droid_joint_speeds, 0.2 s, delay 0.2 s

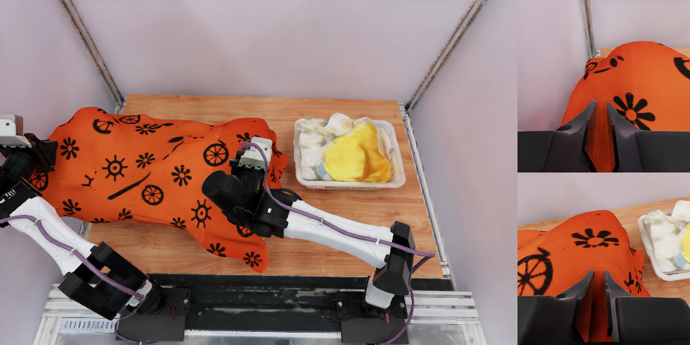R joints 70 102 97 -30 71 40, 295 45 311, 98 -8 -19, -11 -99 -11, 13. L joints 55 77 72 -14 54 15, 320 535 327, 98 0 -20, 1 -100 0, 13. Camera -111 28 985, 48 -1 -88, 1 -100 2

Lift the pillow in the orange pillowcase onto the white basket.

[-0.04, 0.05, 0.40, -0.46, -0.06, -0.09, 1.00, -0.04, 0.10, 0.39, -0.53, -0.01, 0.01, 1.00]
